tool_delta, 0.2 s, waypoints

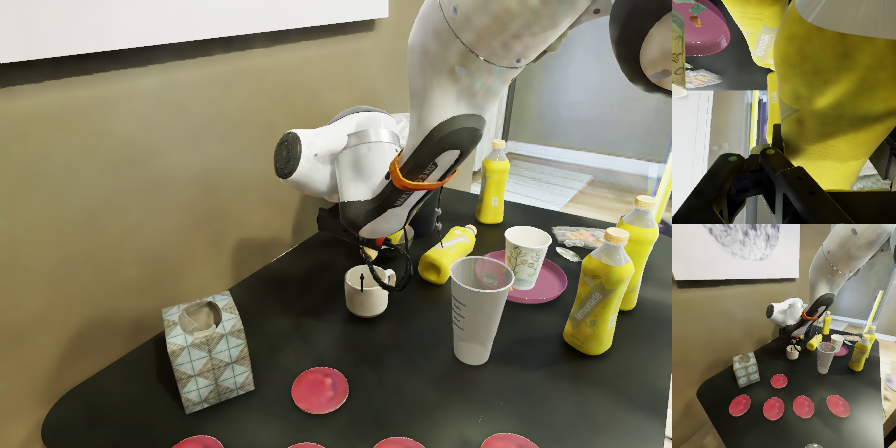R 118 368 795, 58 52 63, -74 1 67, 61. Camera 564, -2 46 89, 100 5 0

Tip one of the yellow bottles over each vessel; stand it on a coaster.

R503500500500500500461
